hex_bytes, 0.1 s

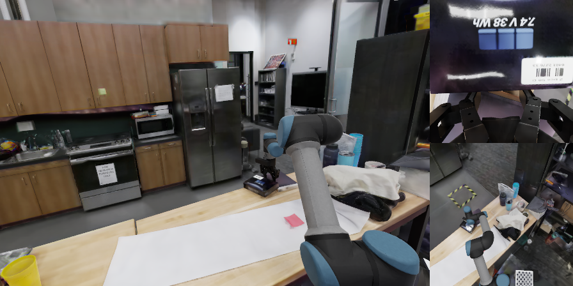R 305 636 1184, 0 100 0, -60 0 80, 55. Camera 677, -2 30 95, 100 6 0

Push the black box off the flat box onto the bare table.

8587FD8118008008005A4
